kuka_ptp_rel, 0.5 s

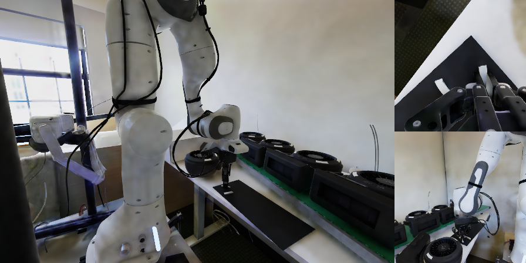R joints 2 -3 8 -164 3 161 53, 354 59 16, -1 1 -100, 71 71 0, 11. Camera -75 -438 381, 48 85 -20, 87 -49 1

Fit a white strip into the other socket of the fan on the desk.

PTP_REL {A1 4.38, A2 -18.06, A3 0.59, A4 -0.29, A5 1.93, A6 -17.12, A7 -8.28}
GRIP(0.3)
